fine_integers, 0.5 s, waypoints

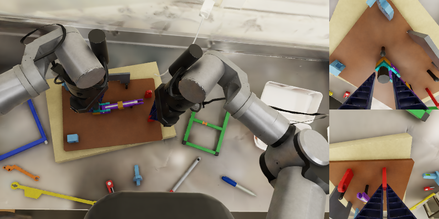R 391 -60 90, -4 26 -96, -99 -16 0, 8. L 417 115 92, 0 0 -100, 83 -56 0, 35. Camera 142 10 878, 32 -13 -94, 1 -99 14
39082,-5989,9032,-22459,19208,3036,788,41664,11538,9216,27725,14769,38,3507

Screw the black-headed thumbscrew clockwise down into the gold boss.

39082,-6017,9065,-22478,19239,3093,0,41615,11518,9269,16952,26390,31,3647
